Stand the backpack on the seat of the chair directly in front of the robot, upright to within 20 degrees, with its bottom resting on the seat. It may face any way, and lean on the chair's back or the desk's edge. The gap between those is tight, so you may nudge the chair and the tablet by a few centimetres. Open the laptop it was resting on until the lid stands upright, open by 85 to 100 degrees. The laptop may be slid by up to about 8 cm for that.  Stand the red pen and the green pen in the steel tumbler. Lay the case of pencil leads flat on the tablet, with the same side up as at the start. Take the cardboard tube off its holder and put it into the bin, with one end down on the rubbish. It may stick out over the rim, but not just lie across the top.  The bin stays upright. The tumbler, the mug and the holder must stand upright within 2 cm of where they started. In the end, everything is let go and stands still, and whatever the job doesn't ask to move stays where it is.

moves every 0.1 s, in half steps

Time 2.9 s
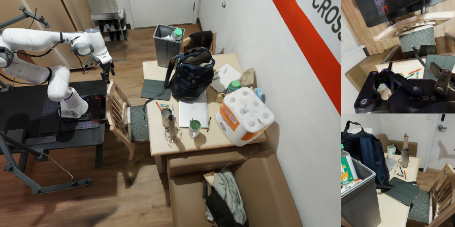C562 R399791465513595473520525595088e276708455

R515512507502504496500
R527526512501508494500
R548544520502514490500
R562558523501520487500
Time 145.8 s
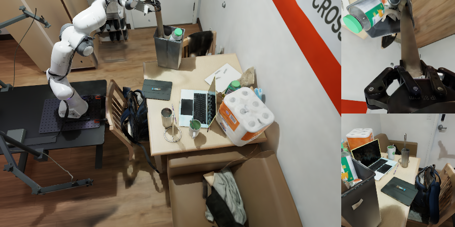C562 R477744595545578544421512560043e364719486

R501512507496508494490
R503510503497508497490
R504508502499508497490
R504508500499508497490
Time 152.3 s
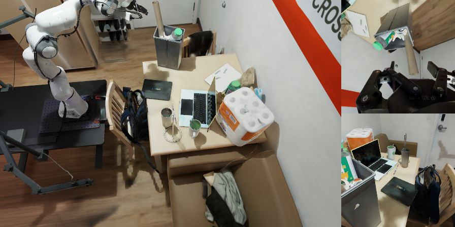C562 R456730559548577541423515562080e330698462

hold
hold
hold
hold
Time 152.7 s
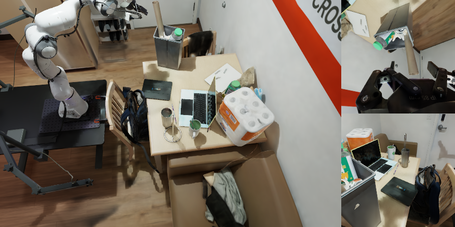C562 R455730559548577542423515562080e330698461

hold
hold
hold
hold
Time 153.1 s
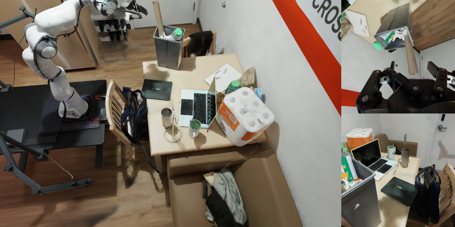C562 R455730559548577542423515562080e330698461

hold
hold
hold
hold
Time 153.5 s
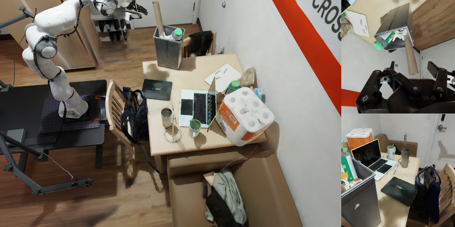C562 R455730559548577542423515562080e330698461

hold
hold
hold
hold
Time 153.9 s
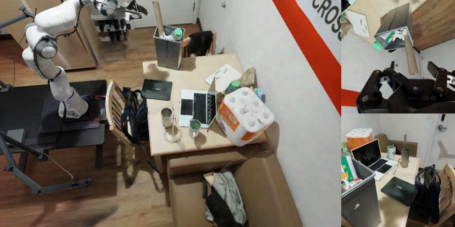C562 R455730559548577542423515562080e330698461

done
